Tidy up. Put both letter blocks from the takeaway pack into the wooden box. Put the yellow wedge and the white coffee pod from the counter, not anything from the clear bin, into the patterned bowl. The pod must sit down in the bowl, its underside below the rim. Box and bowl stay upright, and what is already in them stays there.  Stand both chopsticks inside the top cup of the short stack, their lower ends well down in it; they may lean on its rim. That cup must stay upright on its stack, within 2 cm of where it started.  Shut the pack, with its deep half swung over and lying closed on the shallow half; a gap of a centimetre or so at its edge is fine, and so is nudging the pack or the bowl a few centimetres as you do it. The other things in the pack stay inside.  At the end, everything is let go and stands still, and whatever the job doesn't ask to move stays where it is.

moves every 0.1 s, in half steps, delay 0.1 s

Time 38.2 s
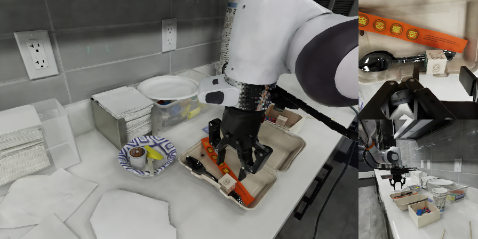C531 R532587337501600500562499422058e630457320

hold
hold
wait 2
R498518499500500500495
R498536499500500500495
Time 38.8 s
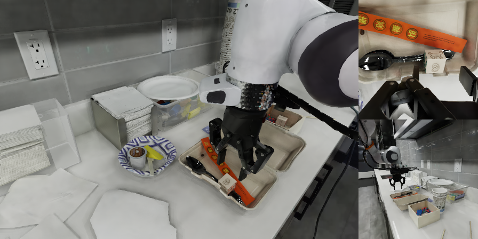C531 R532586337500600500562500422056e631457320

R498550501
R497558503
R495556503
R493550502
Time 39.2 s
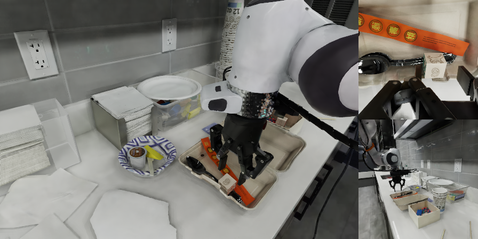C531 R533592337500600500563500422052e629458322

R492542500
R490538499
R490528499
R492522500
